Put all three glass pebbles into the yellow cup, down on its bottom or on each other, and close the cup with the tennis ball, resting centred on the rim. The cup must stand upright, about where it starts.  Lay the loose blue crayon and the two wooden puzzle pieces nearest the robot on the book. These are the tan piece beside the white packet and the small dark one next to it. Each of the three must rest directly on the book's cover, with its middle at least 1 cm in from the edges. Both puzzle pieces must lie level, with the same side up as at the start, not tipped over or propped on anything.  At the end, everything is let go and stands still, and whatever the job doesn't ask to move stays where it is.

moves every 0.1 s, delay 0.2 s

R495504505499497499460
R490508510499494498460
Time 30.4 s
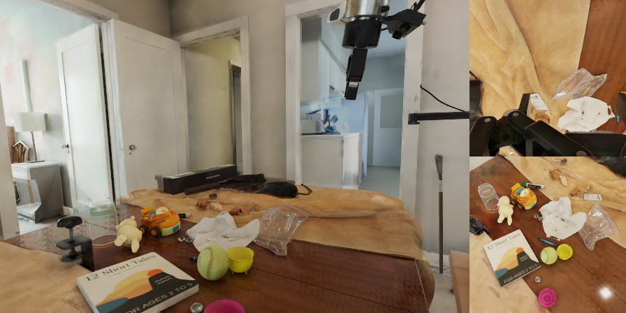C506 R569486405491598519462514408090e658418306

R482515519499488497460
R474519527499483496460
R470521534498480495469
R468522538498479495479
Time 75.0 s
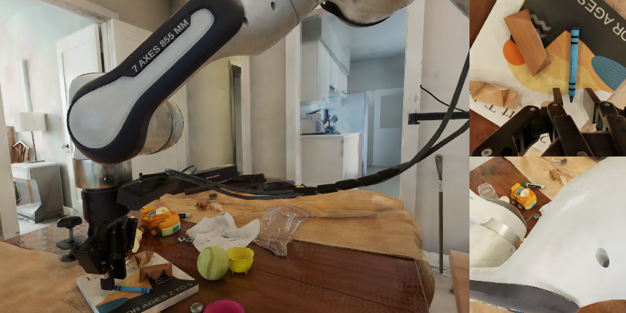C506 R444564358500600501480501402030e551448338

R517486540498511500500
R519495542498511500500
R519500542497511500500
R518502540497511500500
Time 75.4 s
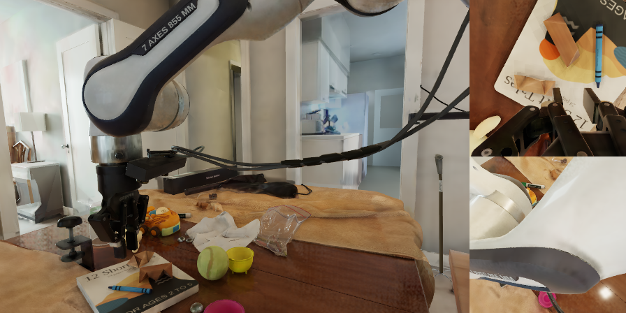C506 R447556369500600502471502404030e553444340

R516503539497511501500
R515502538496511501500
R514502538496511502500
R513502538496511502500
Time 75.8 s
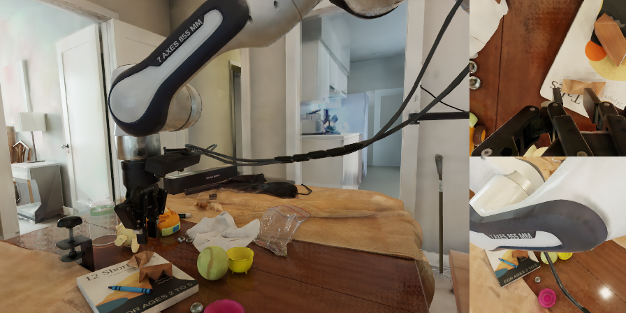C506 R452557384501600503462503407030e554443345

R513503539497511502500
R512504539497511502500
R510506537497511502500
R508508533497510502500
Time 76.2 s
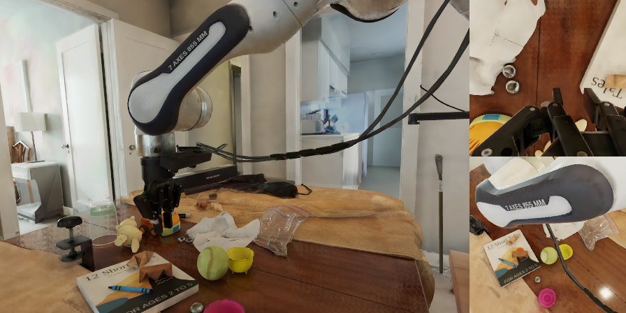C506 R457557397501600503453503412030e556443350

R505509526497508502500
R500511522497507502500
R497511518497506502500
R494511516498505502500
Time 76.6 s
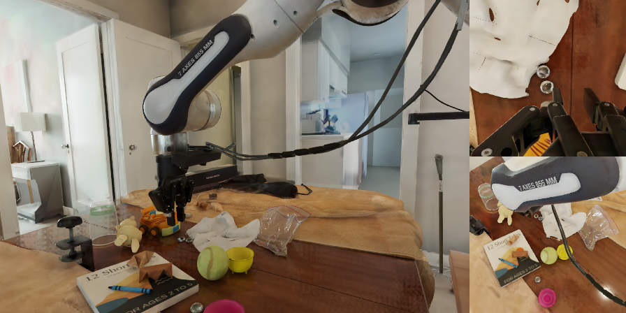C506 R462557408502600502446503416030e557444354

R493511513498505502500
R492510511498504502500
R492511507497503502500
R493512505497503502500
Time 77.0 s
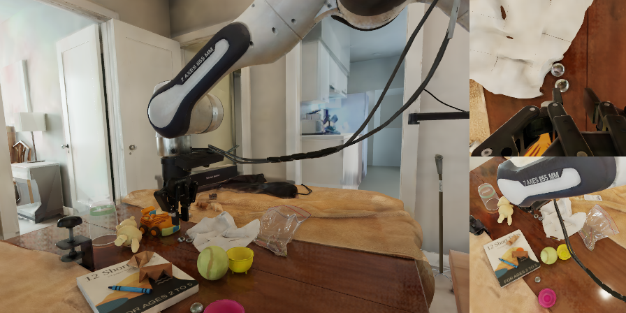C506 R463559413502600502443503418030e556445356

R494513504497503502500
R495514503498503502500
R494511503498502502500
R493509502498502503500
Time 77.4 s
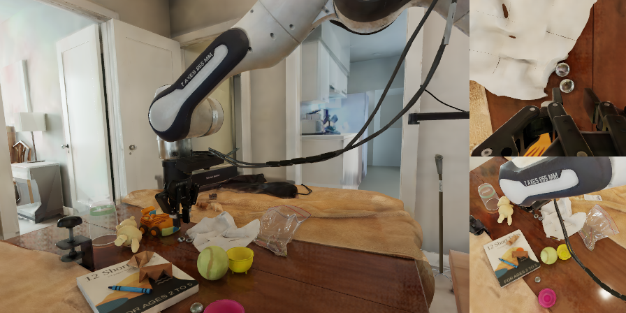C506 R463561414502600502442503419030e556447357

R492507502498502503500
R491505503498502503500
R491505503498502503500
R491505503498502503500
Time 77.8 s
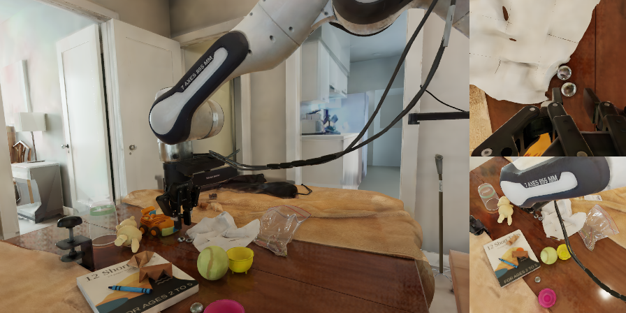C506 R464562414503600502441503419030e555447357

R492505502498501503500
R494505501
R495503500
R497501499
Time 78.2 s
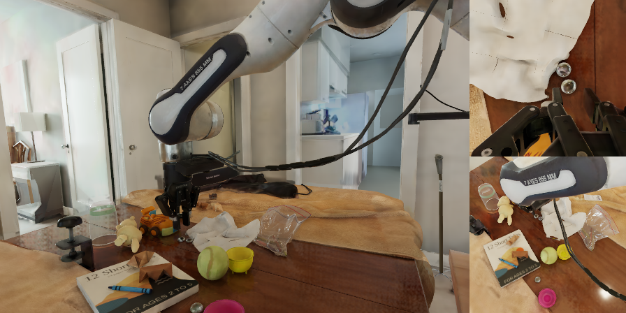C506 R463563415501600500440501420030e555448358

R498499499
hold
hold
hold
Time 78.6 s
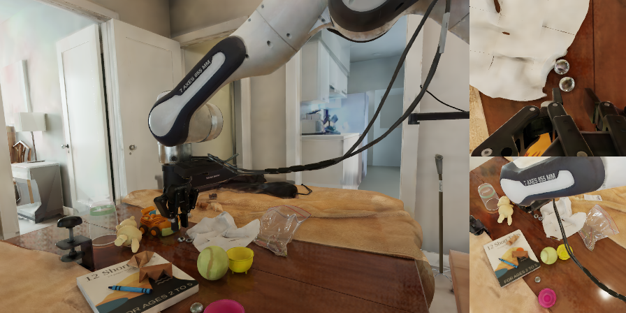C506 R461564415500600500439500420030e555449358

hold
hold
hold
hold
